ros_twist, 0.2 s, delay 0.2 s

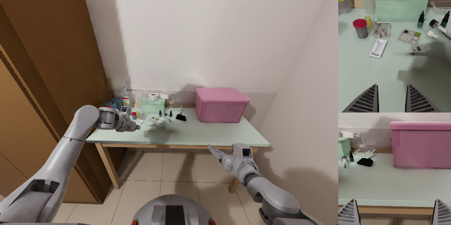R 331 -256 118, 94 0 -34, 0 -100 0, 118. L 506 257 108, 71 -6 -70, -9 -100 0, 44. Base. Camera -119 25 597, 86 0 -51, 0 -100 0

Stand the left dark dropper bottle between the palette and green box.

right_twist: {linear: {x: 0.000, y: 0.000, z: 0.000}, angular: {x: 0.00, y: 0.00, z: 0.00}}
right_gripper: {position: 0.118}
left_twist: {linear: {x: 0.000, y: 0.000, z: 0.000}, angular: {x: 0.00, y: 0.00, z: 0.00}}
left_gripper: {position: 0.044}
cmd_vel: {linear: {x: 0.046, y: -0.022}, angular: {z: 0.00}}
